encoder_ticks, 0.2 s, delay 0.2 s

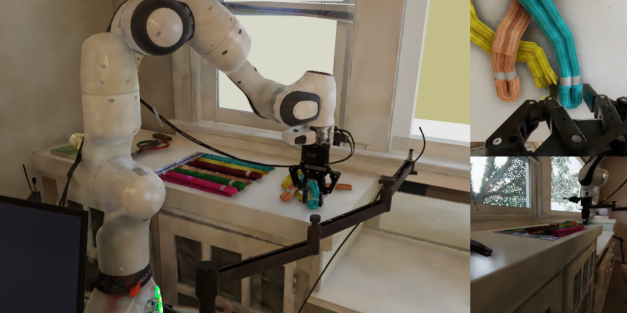R joints -32 0 -16 -131 0 132 146, 346 -384 17, 0 -1 -100, -23 -97 1, 41. Camera -790 -459 513, 92 24 -32, 25 -97 1
1682,2050,1871,556,2047,3547,3714,41

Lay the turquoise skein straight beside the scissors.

1681,2054,1871,562,2052,3540,3706,41
